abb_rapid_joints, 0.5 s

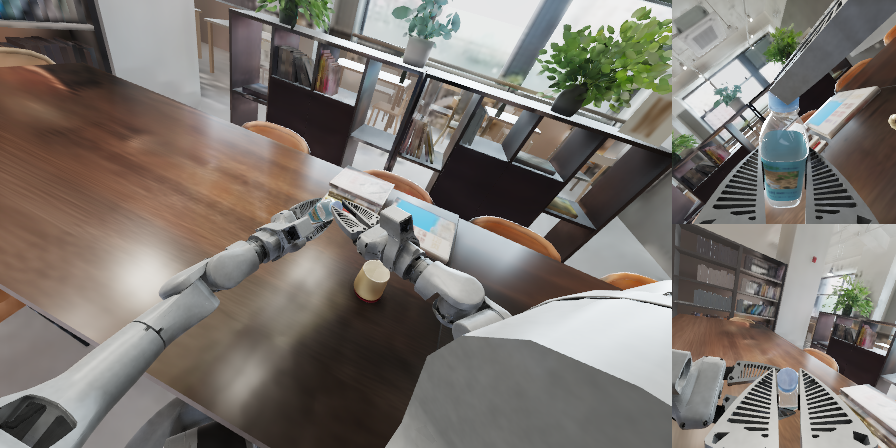R joints -116 -24 25 -132 20 -6 16, 357 -318 265, 97 23 -12, 25 -94 22, 27. L joints 50 1 45 -67 27 -16 -9, 430 -311 197, 52 -85 -4, -66 -37 -66, 57. Base. Head -27 41. Camera -109 -2 649, 65 -44 -61, -39 -89 23
T_ROB_R: MoveAbsJ [-115.6,-23.9,25.4,-132.3,20.3,-5.6,16.1], vmax, fine, tool0;
T_ROB_R: g_MoveTo 27.1;
T_ROB_L: MoveAbsJ [50.1,0.6,45.0,-67.5,27.0,-15.8,-9.3], vmax, fine, tool0;
T_ROB_L: g_MoveTo 57.0;
Set_base [0.0,0.0,0.0];
Set_head [-26.8,41.4];

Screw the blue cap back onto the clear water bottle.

T_ROB_R: MoveAbsJ [-115.2,-12.4,15.5,-140.0,21.6,-12.2,0.1], vmax, fine, tool0;
T_ROB_R: g_MoveTo 0.0;
T_ROB_L: MoveAbsJ [50.1,0.6,45.1,-67.4,27.0,-15.9,-9.5], vmax, fine, tool0;
T_ROB_L: g_MoveTo 17.1;
